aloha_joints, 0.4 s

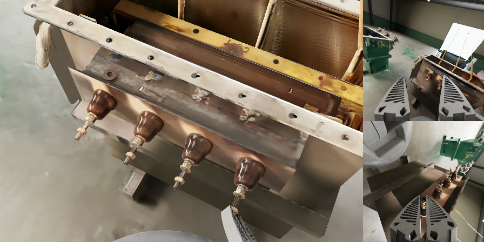R joints -76 -66 -61 -131 -85 -36 29, 420 -111 764, 78 29 -56, 26 65 71, 15. L joints 141 -18 -9 -168 -17 32 -11, 353 263 976, 93 0 -37, 13 -94 32, 119. Camera 246 -39 1433, 47 5 -88, 10 -100 0
[2.463, -0.314, -0.153, -2.929, -0.290, 0.558, -0.193, 0.99, -1.327, -1.153, -1.067, -2.294, -1.481, -0.632, 0.511, 0.13]

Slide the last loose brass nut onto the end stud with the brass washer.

[2.463, -0.314, -0.153, -2.929, -0.290, 0.558, -0.193, 0.99, -1.315, -1.153, -1.061, -2.286, -1.463, -0.621, 0.503, 0.09]
